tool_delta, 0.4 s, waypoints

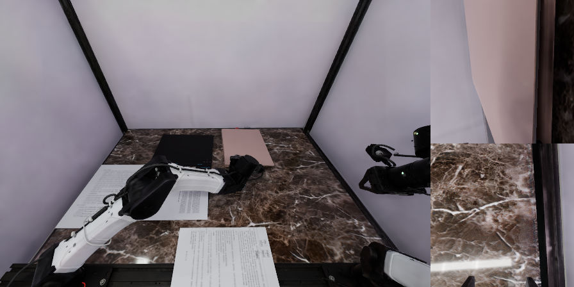R 468 414 286, 3 91 41, 100 0 -9, 38. L 97 540 514, 11 36 93, -5 93 -35, 46. Camera 582, -1 64 76, 100 1 0

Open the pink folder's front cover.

R500500500500500500501 L477481483531497423454
